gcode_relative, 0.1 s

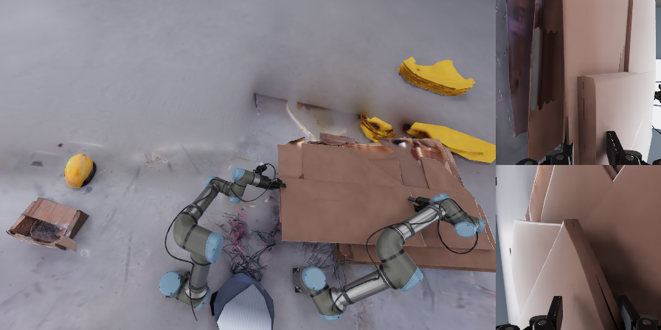R 382 -981 302, 61 61 -51, -35 -37 -86, 52. L 503 -247 273, -5 -90 -44, -3 -44 90, 32. Camera -59 23 1620, 47 -4 -88, -3 -100 3

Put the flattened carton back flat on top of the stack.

T1 G91 G1 X0.4 Y-0.2 Z-1.0 A0.0 B0.0 C0.0 S52.1
T2 G91 G1 X0.0 Y-0.3 Z-0.4 A0.0 B0.0 C0.0 S0.0
